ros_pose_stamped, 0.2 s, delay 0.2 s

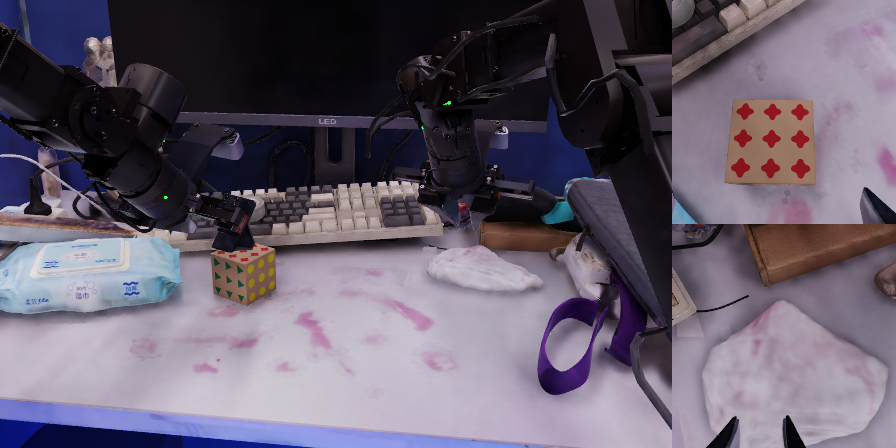R 515 -76 83, 54 -13 -83, -22 -97 1, 21. L 372 201 92, 67 -24 -70, -33 -94 0, 87. Camera -305 -116 400, 90 23 -37, 25 -97 0
right_pose: {position: {x: 0.5150, y: -0.0758, z: 0.0831}, orientation: {x: 0.951, y: -0.106, z: 0.287, w: 0.036}}
right_gripper: {position: 0.0215}
left_pose: {position: {x: 0.3716, y: 0.2013, z: 0.0923}, orientation: {x: 0.909, y: -0.155, z: 0.381, w: 0.065}}
left_gripper: {position: 0.0875}

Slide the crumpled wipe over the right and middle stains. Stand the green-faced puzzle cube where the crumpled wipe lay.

right_pose: {position: {x: 0.5380, y: -0.1005, z: 0.0586}, orientation: {x: 0.945, y: -0.149, z: 0.286, w: 0.053}}
right_gripper: {position: 0.0436}
left_pose: {position: {x: 0.3906, y: 0.1952, z: 0.0697}, orientation: {x: 0.909, y: -0.155, z: 0.381, w: 0.065}}
